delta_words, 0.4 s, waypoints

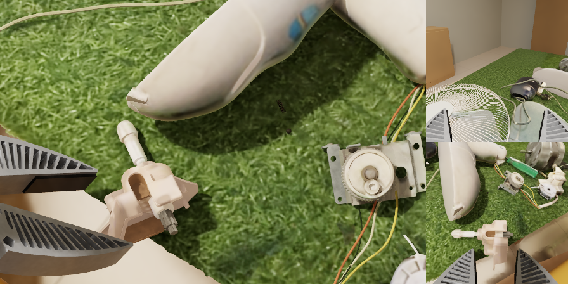R -89 752 230, 65 75 12, 42 -22 -88, 53. L -323 602 643, 94 34 1, 1 -1 -100, 119. Camera 796, -1 94 35, 100 1 0

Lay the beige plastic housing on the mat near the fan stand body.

R right 13 down 17 away 2 cw 1 open 1
